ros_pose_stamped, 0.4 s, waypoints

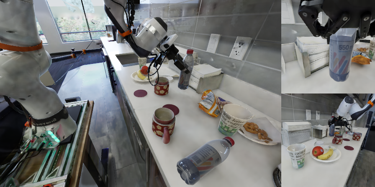R 703 85 160, 64 -37 -67, -50 -87 1, 64. Camera 316 -445 412, 17 81 -56, 97 -22 -4
pose: {position: {x: 0.7030, y: 0.0854, z: 0.1600}, orientation: {x: 0.884, y: -0.234, z: 0.390, w: 0.107}}
gripper: {position: 0.0638}

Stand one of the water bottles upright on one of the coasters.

pose: {position: {x: 0.7232, y: 0.0784, z: 0.1743}, orientation: {x: 0.921, y: -0.083, z: 0.331, w: 0.186}}
gripper: {position: 0.0239}
